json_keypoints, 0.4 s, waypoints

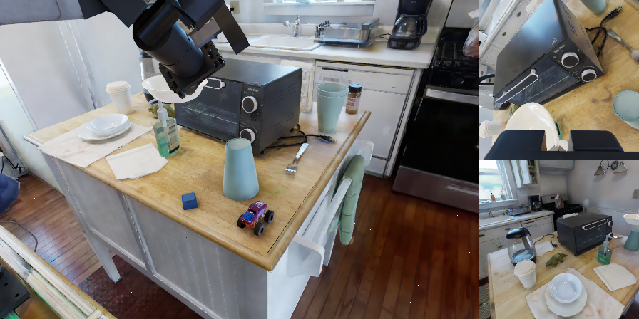R 398 -189 251, 79 23 -57, -27 -70 -66, 2. Camera 7 -555 423, 70 46 -54, 52 -85 -5
{"arm": {"points": [303.1, -216.8, 319.1, 401.3, -181.9, 258.5, 395.3, -197.1, 244.0]}}

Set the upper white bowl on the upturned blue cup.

{"arm": {"points": [297.7, -302.0, 276.1, 400.9, -285.7, 216.2, 393.2, -298.4, 202.8]}}
